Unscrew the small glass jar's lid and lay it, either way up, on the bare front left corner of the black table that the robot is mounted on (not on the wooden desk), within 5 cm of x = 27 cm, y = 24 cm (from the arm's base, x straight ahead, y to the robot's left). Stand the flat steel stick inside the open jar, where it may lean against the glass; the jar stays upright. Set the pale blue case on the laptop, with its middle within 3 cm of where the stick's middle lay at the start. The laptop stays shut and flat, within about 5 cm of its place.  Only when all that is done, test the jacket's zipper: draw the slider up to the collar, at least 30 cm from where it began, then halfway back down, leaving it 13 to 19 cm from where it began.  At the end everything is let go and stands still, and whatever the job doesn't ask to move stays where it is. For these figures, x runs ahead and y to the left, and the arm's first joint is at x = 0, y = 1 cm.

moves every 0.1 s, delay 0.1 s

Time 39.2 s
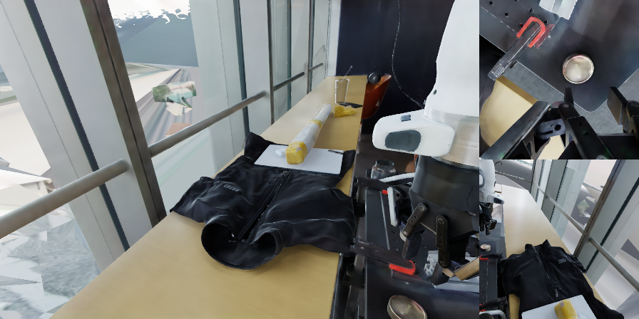C525 R555578308501600501524501403040e630427326

hold
hold
hold
hold
hold
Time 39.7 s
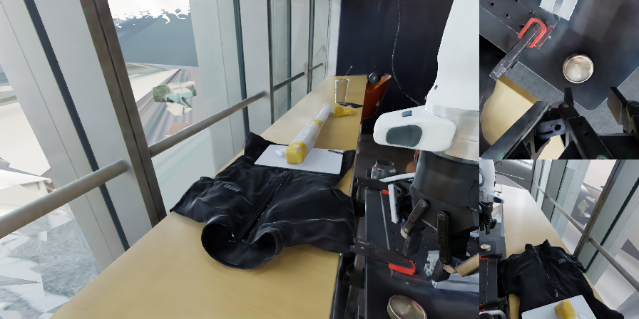C525 R555577309500600501524500403040e632427327

hold
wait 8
R492503510499504500500e492501501
R473507541498514499500e475504504
R451515595498528498500e451510512
R441525664499542498500e426519524
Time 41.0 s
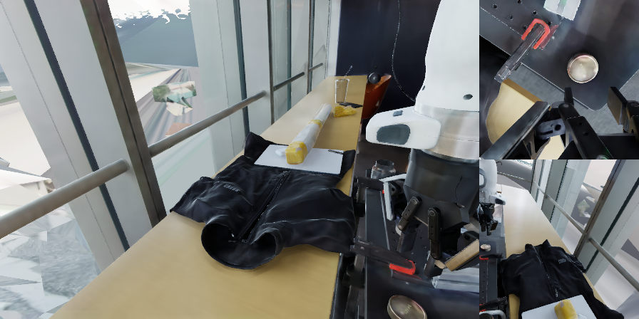C525 R553577313501600499517499401040e629427328

R453525642501533497500e434518520
R472522597502520497500e450515513
R489528630504527496500e443523525
R518531690507539496500e438533542
R521524672507533497500e449529538
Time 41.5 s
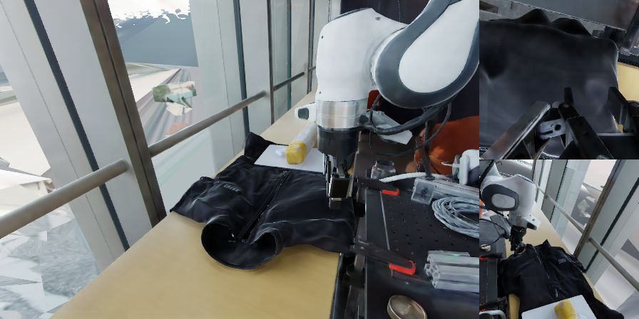C525 R542584363502600498475499403040e612432336

R520518625506521497500e463523529
R548517641509524494500e463530536
R579512663512529493500e464537545
R572508640511524494500e471532539
R553505596507515495500e480524528
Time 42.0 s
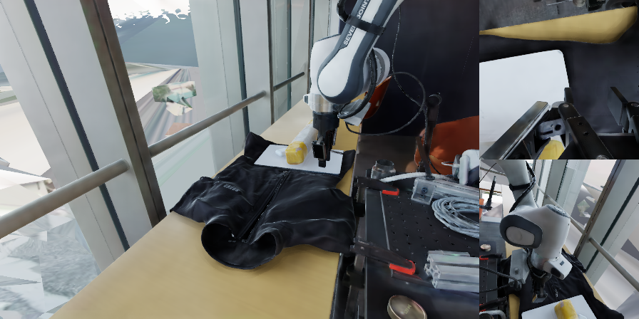C525 R561590423507600507441510420040e600441349

R556502584507513494500e483524527
R544499567507511495500e485521520
R534497553505508496500e488516515
R520498533503504497500
R504498515
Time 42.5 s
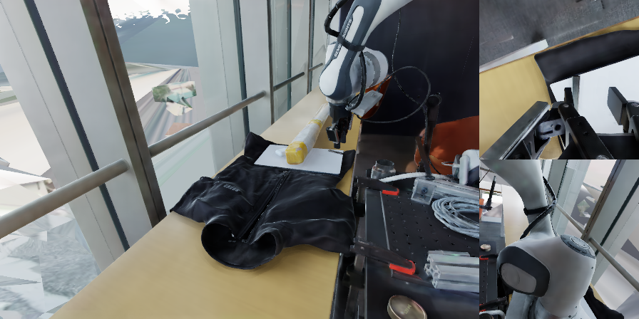C525 R583590452515598513429520433040e595448360

R496498506
R495497504
R495497503
R496497502
R498498502
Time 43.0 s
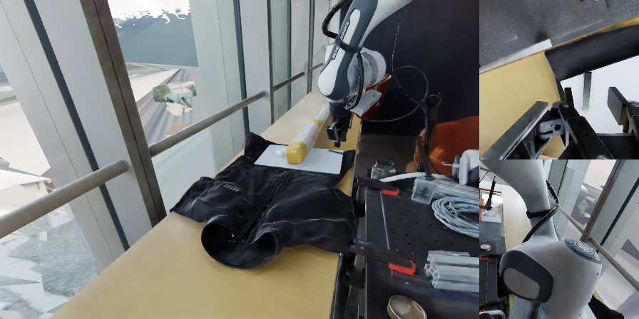C525 R583590454515598514429520433040e594449361

hold
R502499501
R502500501
hold
hold
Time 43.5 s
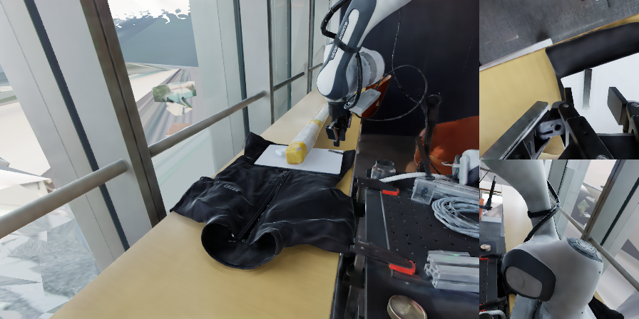C525 R583590455516598514429521433040e594450361

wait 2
R503505497498501502491
R507511495496500505491
R509516494495500506487
R510519494495499506494
R509518497496498505500
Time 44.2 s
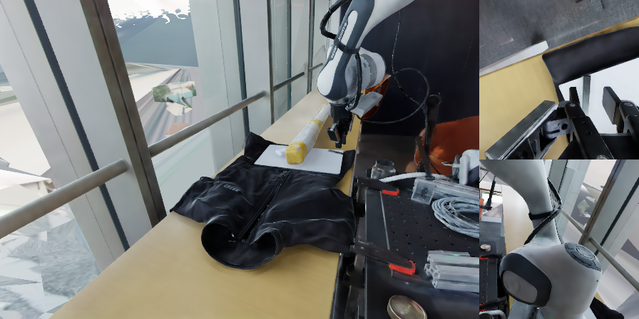C525 R584593454513599511427517433028e594450362

R505517499498498504500
R501512500500498503500
R498507502501498502500
R496503504502498502500
R496502505502498502500
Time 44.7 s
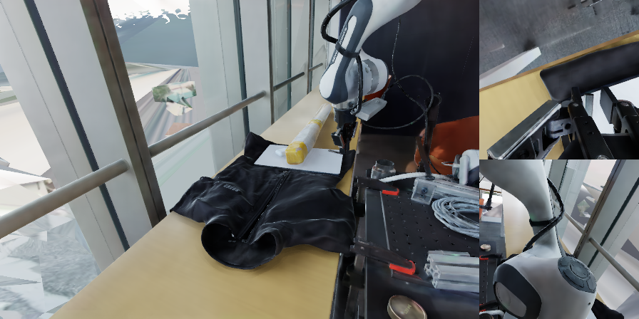C525 R587597452511599506427512433025e596451366

R497501505502498502500
R498501505502498502500
R499504504
R500507503
R501509501
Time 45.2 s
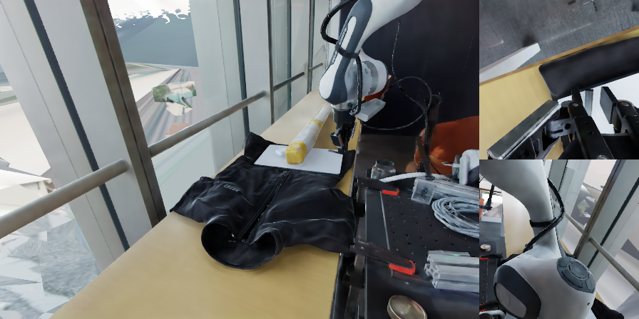C525 R586598453510599508428512432025e596452367

R501511499
R501510499
R501509499
R501507499
R501507499
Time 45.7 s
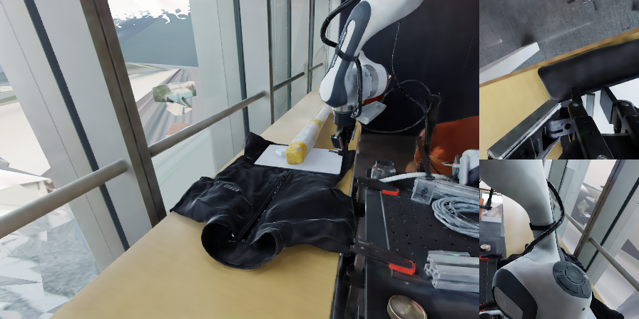C525 R586600453509599508428512432025e596453368

R501507499501500499475
R501507499501500499475
R501507498501500499478
R503507499500500499488
R504506498500500499491
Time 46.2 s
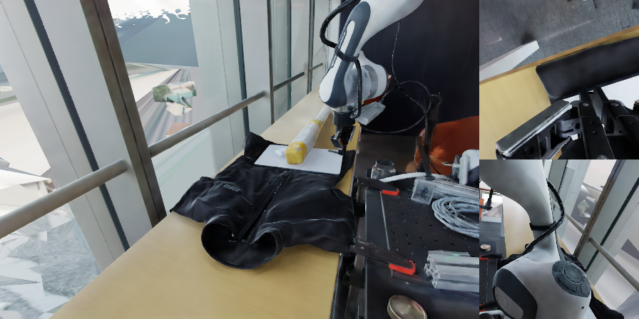C525 R585600453508599508428512432010e596453368

R504506498500500499491
R504506498500500499491
R504506498
R504506498
R504506498
R504506498
R503501499
R502496501
R502489499
R501481497
R497474484498497496491
R491468471495494494491
R486464458492492492491
R485461449491492491491
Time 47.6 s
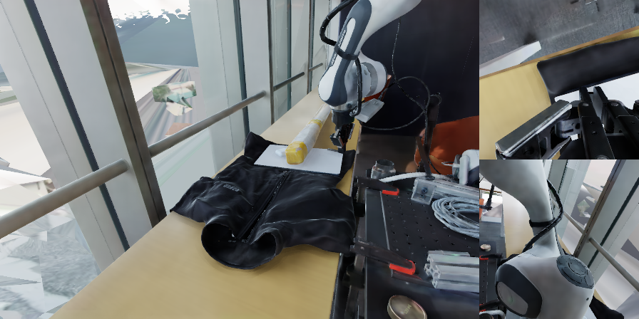C525 R584597451511599508431514429010e595451365

R488460446490491491491
R493462451490492491491
R497463452489491489491
R499463453488489487491
R500462453487487485491
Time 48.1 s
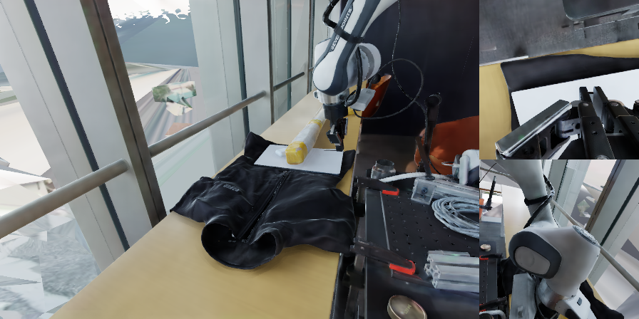C525 R577588436521598499443512418010e596445355

R498461454487486485491
R498459457487485484491
R499459459487485483491
R500458460487484483491
R500459460487483483491
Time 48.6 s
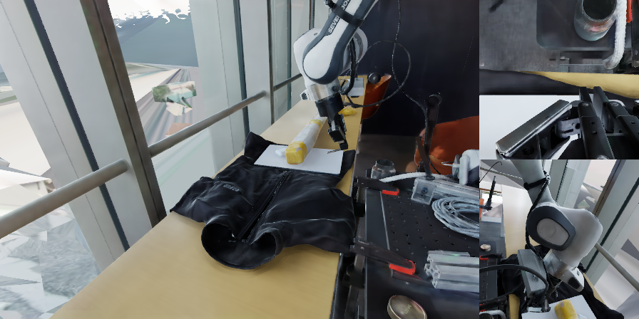C525 R573579420539592489462505408010e598442349

R502467472491488487491
R505474484495493492491
R509480495499497495491
R512482500500498496491
R512483500500499496491
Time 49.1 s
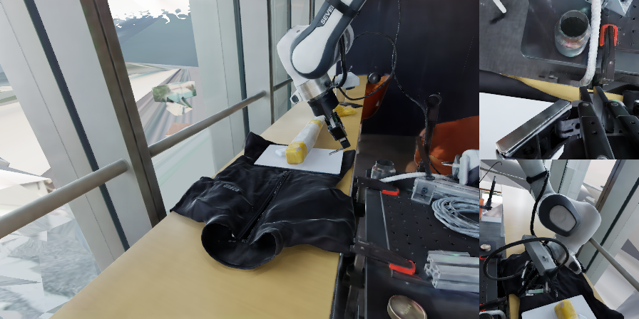C525 R570574412548586486473499404010e597442347

R511483499500499496491
R509485499
R505488500
R502493499
R501498498
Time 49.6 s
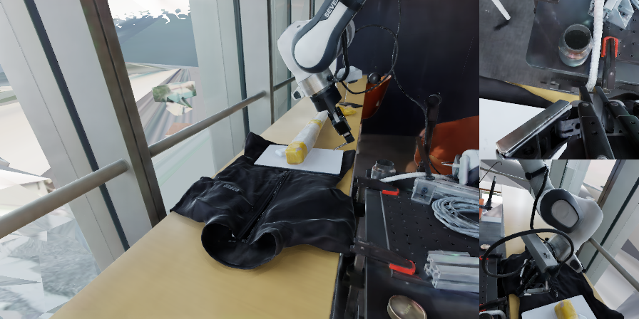C525 R573570412551585486475499403010e599440346

R500502498
R500504498
R501504498
R501503500
R501503502
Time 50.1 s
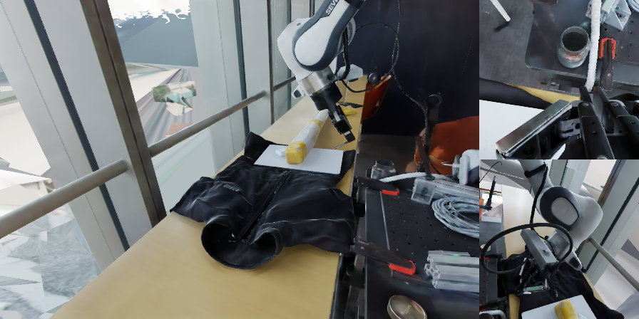C525 R573570411551585486474500403010e600440346

R500502503
R499502503
R499502502
R499502502
R499502502
R498502502
R498502502
R498501502
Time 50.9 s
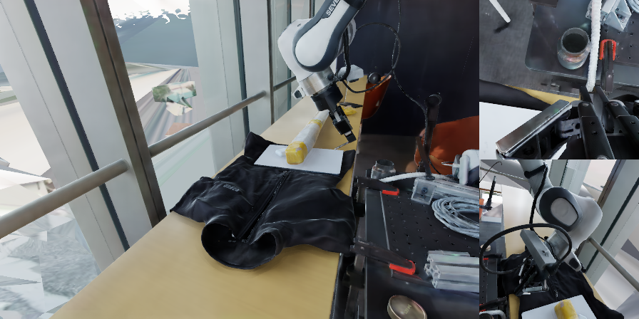C525 R574570411552584486474500404010e600440346

R498501501
hold
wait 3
R509498498498500493491
R520497496496500486491
R529495493494500480491
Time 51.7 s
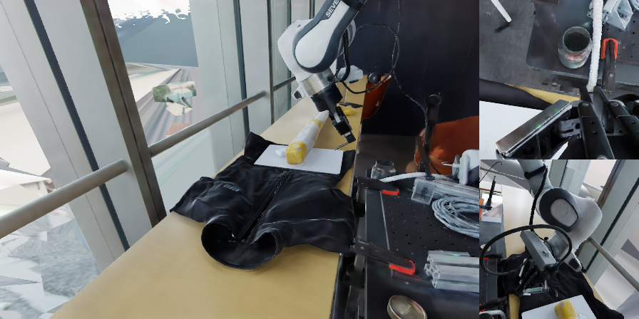C525 R574570411553584486474500403010e599441346

R534495493493500476491
R534494493493500474491
R534493493493500473491
R533493493492500473491
R533492493492500473491
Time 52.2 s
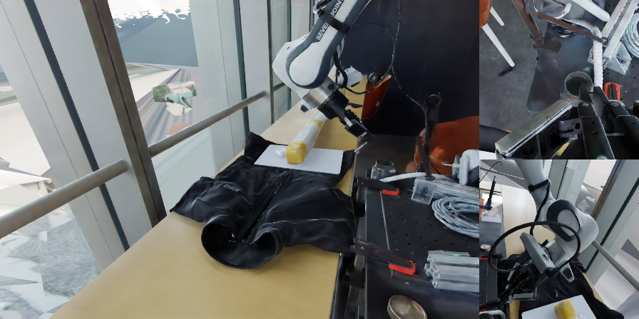C525 R588569408575563480474501403010e590448347

R532493493492500474491
R531493493491500474491
R527498494492500479491
R522502495494500485491
R517507495495501491491
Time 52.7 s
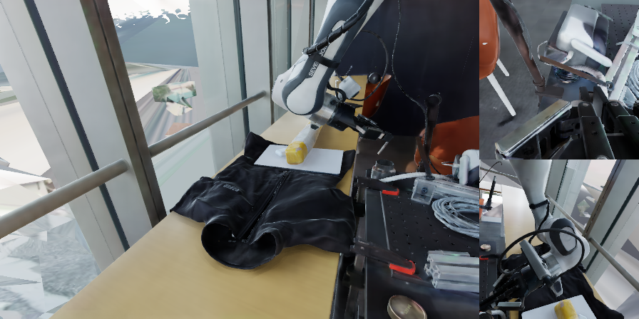C525 R599570406589539477475502403010e581457348

R514508495496501494491
R509504496496501497491
R505501496497501498491
R503504497497502500491
R501509497497502500491
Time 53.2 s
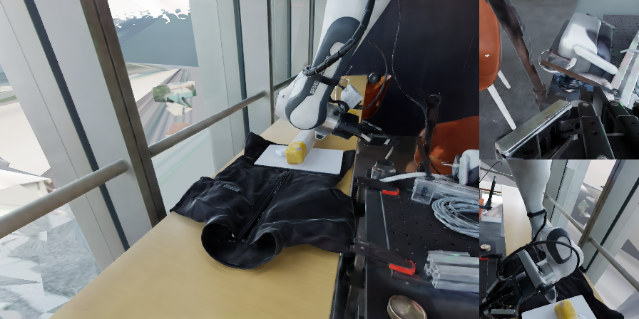C525 R602572406591534477475502403010e577461348

R501514497497502500491
R500519498497502501491
R497523498498502501491
R495523498498502501491
R494522497498503501491
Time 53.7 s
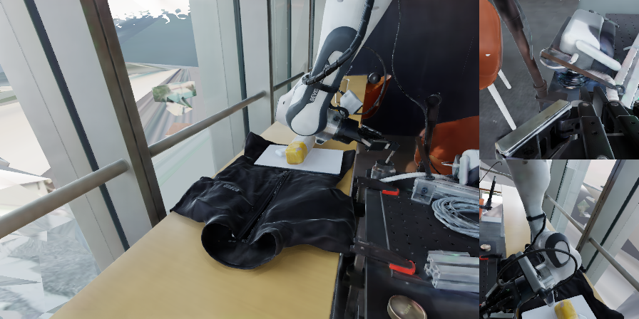C525 R603576406592533478476502403010e576464349

R494517496498503502491
R494515496498504502491
R495514496498504502491
R494514495498504502491
R495515495498504503491
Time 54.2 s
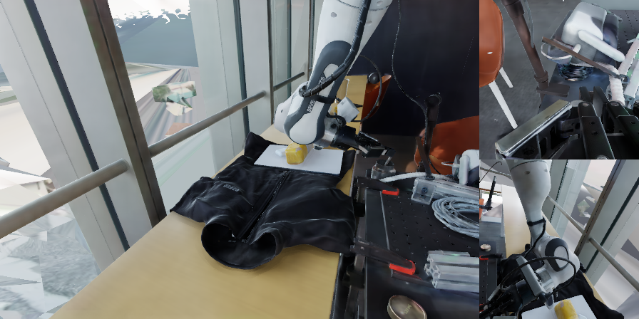C525 R602581407592532479477502403010e574468350

R495515495498504503491
R495513495498505502491
R496510494498505502491
R496508494498505502491
R497506494498504502514
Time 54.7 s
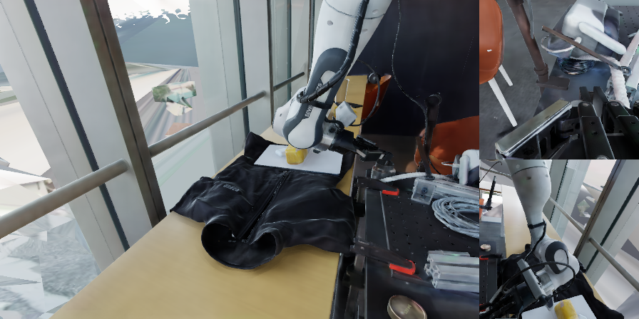C525 R601584407592533479477502403010e572470351

R497505493498504502513
R497504493498504502513
R498504493498504502500
R498503494498504502500
R499501496499503501500
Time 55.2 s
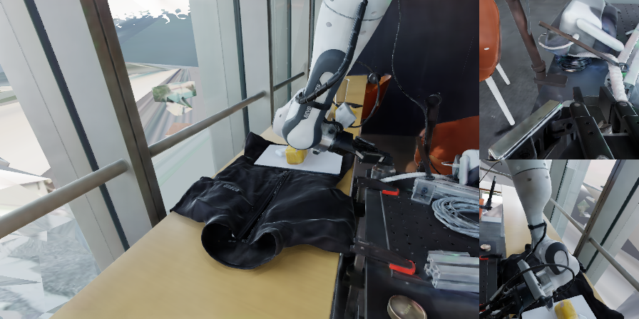C525 R600586406591534477475500403023e572471352

R499499497
R500498498
R499497497
R500497497
R500497498
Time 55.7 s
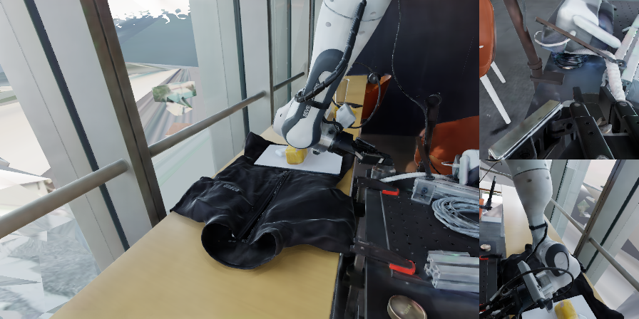C525 R600586406591534475474500403023e573471353

R500497499
R500497499
R500498500
hold
hold
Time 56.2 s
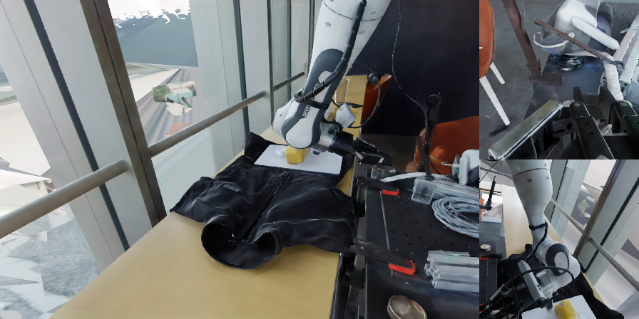C525 R600586406591534475473500404023e573470353

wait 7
R495487501
R489474503
R481469510502502503500
R475468516504503506500
R471477524508507510508
R469487528511510513508
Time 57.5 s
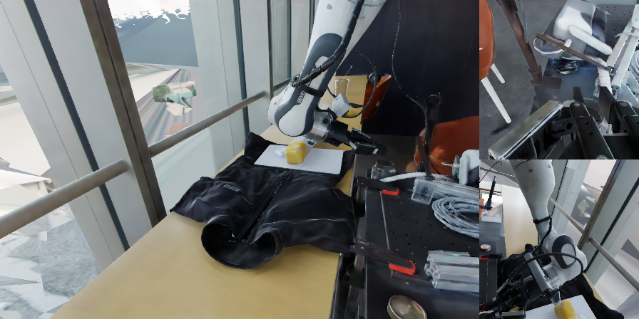C525 R595578408589537474471501404024e575467352

R468496529513513515512
R467502531514514517505
R466505534514514518509
R465507536515514518505
R464507536515514518510
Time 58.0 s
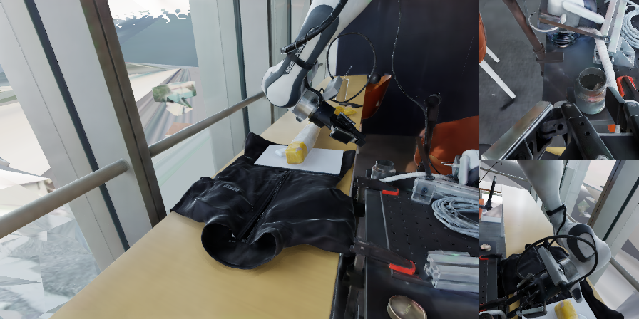C525 R582574418575558468454510412041e579463355

R463508536516514519505
R463508536516513519510
R463507536516513518506
R463506536515513518510
R463505537515513518505
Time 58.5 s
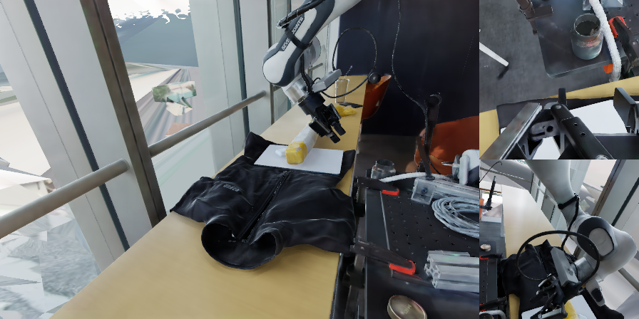C525 R571574429556577469438514422053e582460358

R464506537515513518509
R464506537516513518505
R465507537516513518511
R465508536516513518506
R465509535515513518510
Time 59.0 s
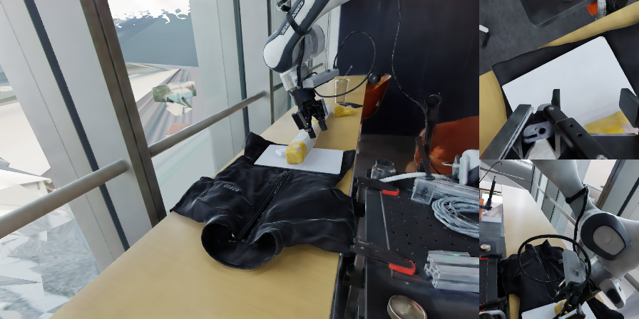C525 R558575441534592478423513437066e585458360

R466511535515513518500
R466513535513511515500
R466515535511509513500
R467517534510507510500
R473517529507505507500
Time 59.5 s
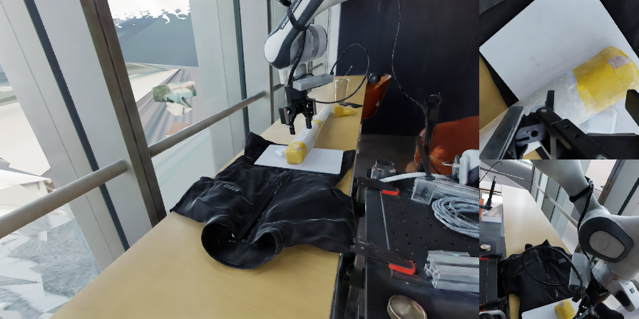C525 R545576452512599489413506452073e585459361

R475519528507503505500
R477520527506503505500
R478520526506502504500
R481520525505502504500
R484518523505501503500
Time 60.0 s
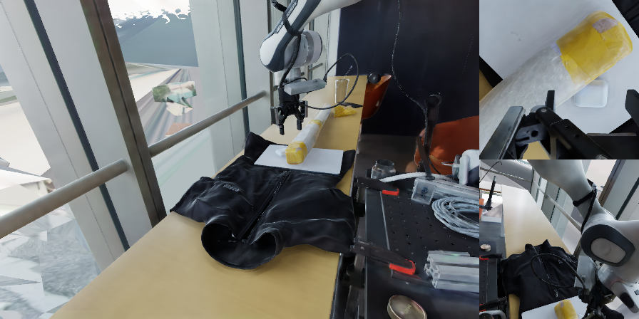C525 R538578458505600494409503458073e584462364

R486517521504500503500
R487516519504500503500
R487516517504500503500
R488516517504500503500
R488515516504500502500
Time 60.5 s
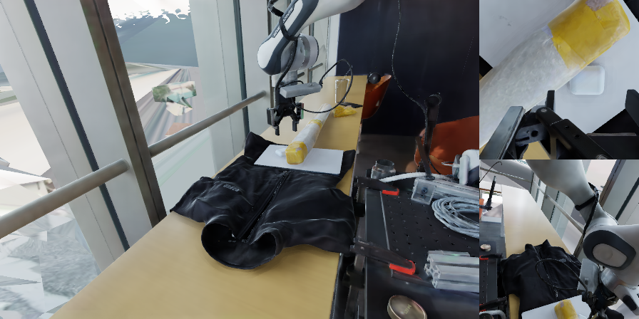C525 R534580462502600497408501460073e582465365

R491514514503500502500
R493514513
R494513511
R495513511
R495512510
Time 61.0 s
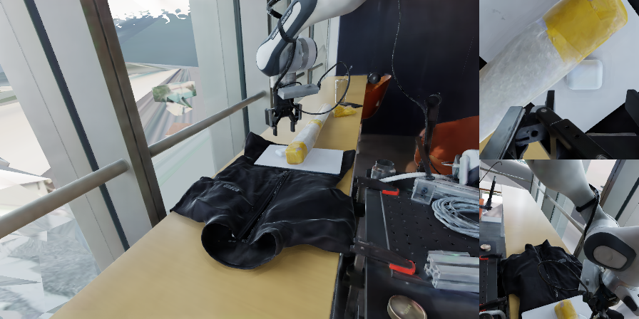C525 R533581463501600498408500461073e582466366

R495512510
R497511508
R498509506
R499504504
hold
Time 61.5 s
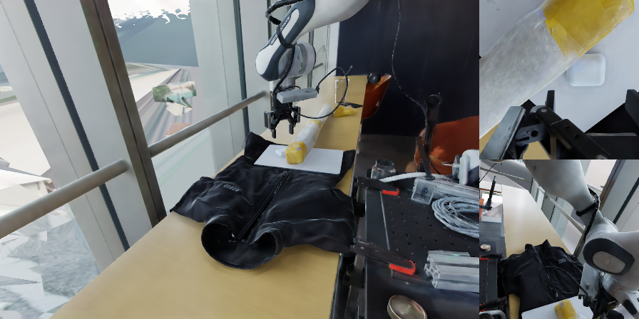C525 R532584465501600500408501461073e581469367

R499498500
R500497499
R501498498
R502498498
R502498498
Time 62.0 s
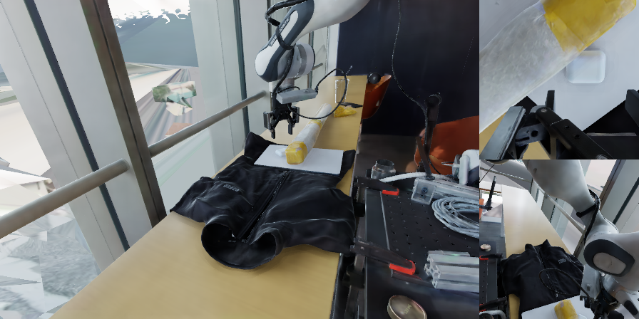C525 R531584466500600500408501460073e581469368

R502498498
R502498497
R501498497
R501499497
R501499497
R501499497
R501499497
R501499497
R501499497
R501499497
R500500498
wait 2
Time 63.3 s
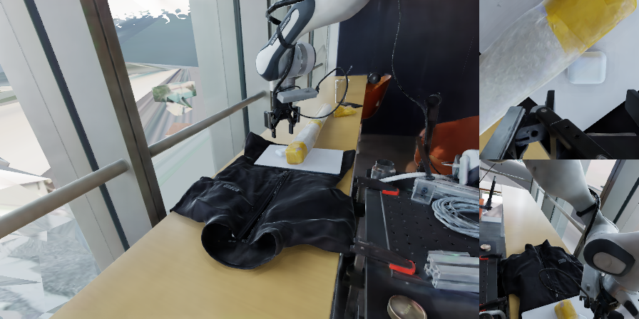C525 R532584466500600500408500460073e581469368

hold
hold
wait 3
R499515500
R498530499
R498537500
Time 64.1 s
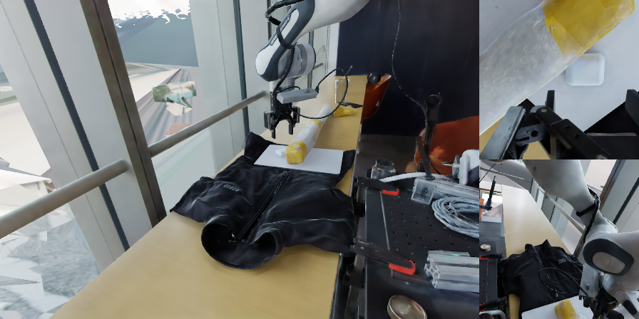C525 R531584465500600499408500460073e581469368

R498540504
R499538509
R499535511
R500528511
R500522512
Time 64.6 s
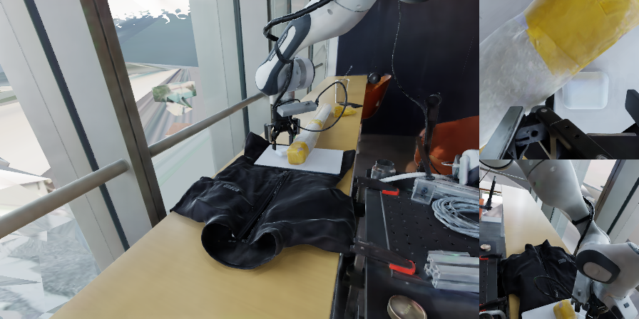C525 R531595462501600498408500460073e579473368

R500516512502500500491
R499511512502500500491
R498509512502500501493
R497508512
R496507512
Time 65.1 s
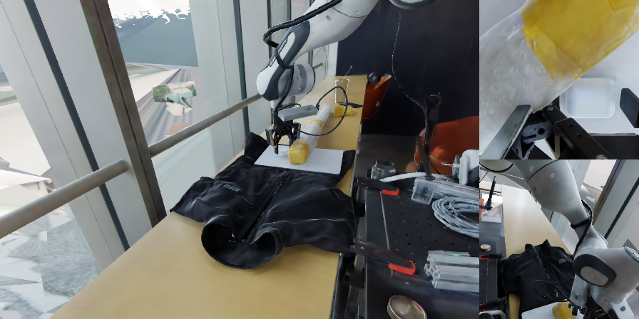C525 R532598462501600498408500460064e579475369

R496507511
R497506508
R497504505
R498501502
hold
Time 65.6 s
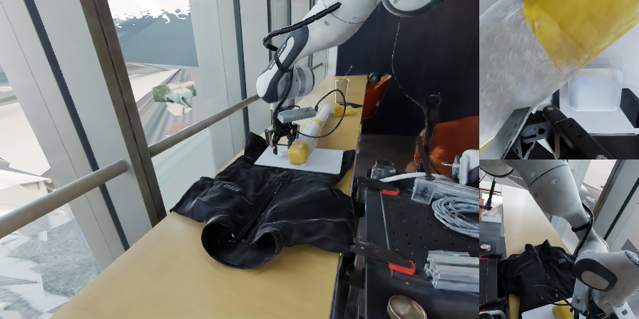C525 R532600465500600500408500460064e578477371

R500499499500500500460
R501499499500500500460
R501499499500500500460
R501499499500500500460
R501499498500500500460
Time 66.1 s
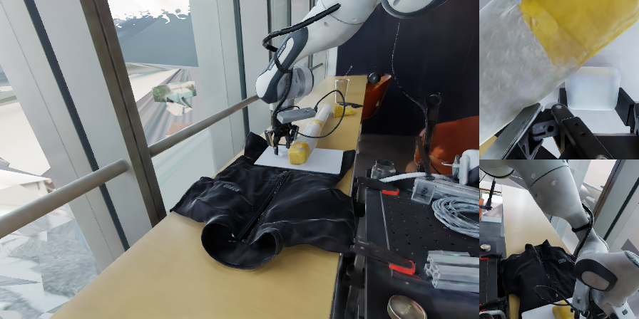C525 R531600465500600500408500460051e578478371

R501499498500500500460
R501499498
R501499498
R501499498
R501499498
R499494500
R496489501
R496475501
R495461501
R498449500
R502441498
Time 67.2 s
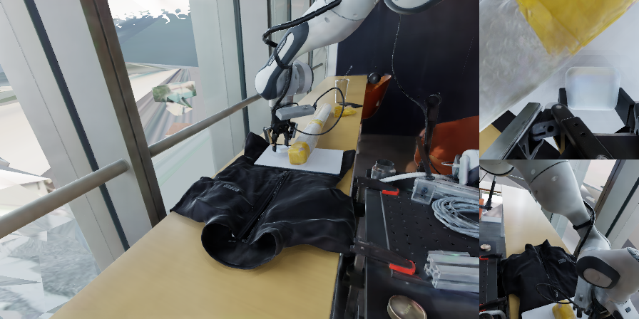C525 R529596466498600501408499460051e579476370

R508445494498500496490
R512452491498500496490
R513469490498501495490
R513482490498501495490
R512492491498501495490
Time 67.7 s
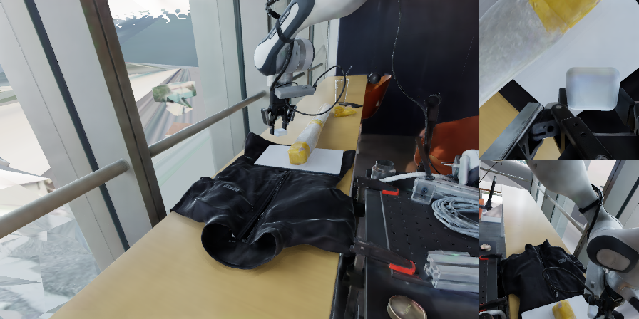C525 R528579467496600501409497459051e582468368

R512496493499501494490
R511496494499501494490
R510495494499501495490
R507494495499501496490
R505495497
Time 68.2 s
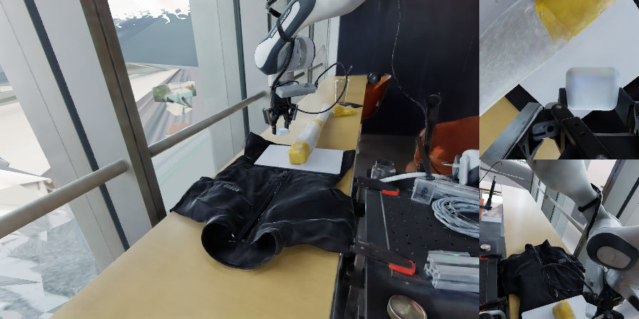C525 R530579466500600500409500459051e582467367

R503496498
R501498499
hold
hold
hold
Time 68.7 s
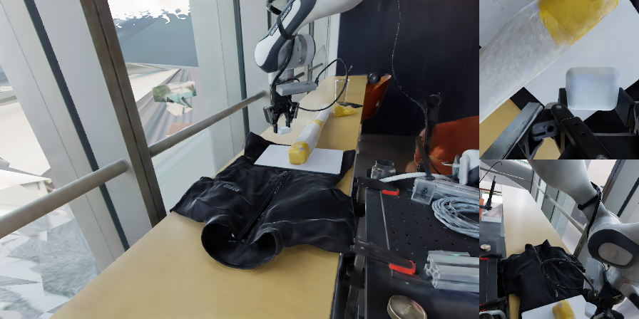C525 R531578465501600500408501460051e583466366

hold
R514501499500503500490
R529501498500506500490
R539500497501509500490
R545498497501510501490
R546497496502511502490
R543497495502510503490
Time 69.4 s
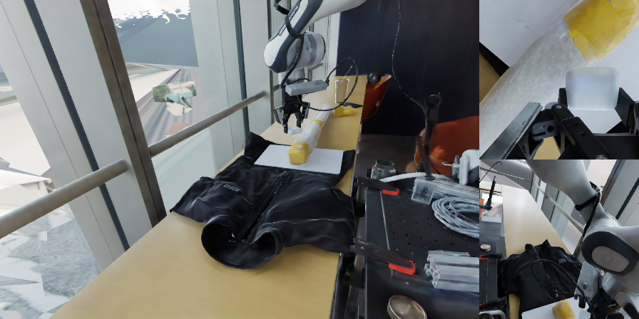C525 R543578464503600498406502467051e585462365

R543498495502510503490
R543498495503511503490
R540498496503511503490
R541498496503511503490
R541497496503511503490
